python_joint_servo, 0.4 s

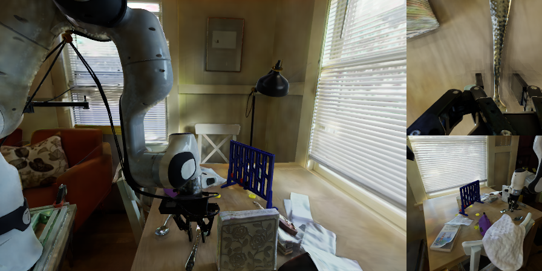R joints -2 31 -5 -139 -50 177 -9, 473 -8 18, 13 -9 -99, -80 58 -16, 40. Camera 271 -519 484, 38 90 -22, 92 -39 1
arm.servo_j([-0.033, 0.544, -0.086, -2.428, -0.876, 3.091, -0.165])
arm.gripper.move(0.040)

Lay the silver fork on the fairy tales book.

arm.servo_j([-0.040, 0.548, -0.078, -2.426, -0.860, 3.090, -0.189])
